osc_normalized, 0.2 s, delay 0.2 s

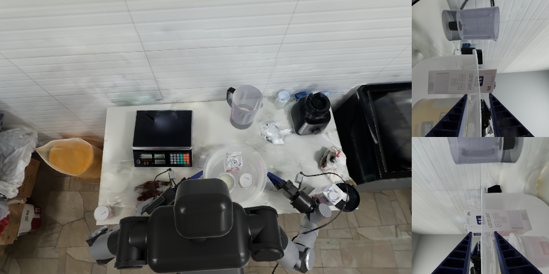R 240 -353 153, 78 62 0, -1 1 -100, 34. L 270 -13 157, 63 -78 0, 0 0 100, 34. Camera 32 -39 1333, 34 -1 -94, -7 -100 -2

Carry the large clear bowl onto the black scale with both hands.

[0.001, 0.018, 0.003, -0.001, -0.004, 0.001, 1.00, 0.000, -0.018, 0.005, 0.004, -0.005, -0.003, 1.00]
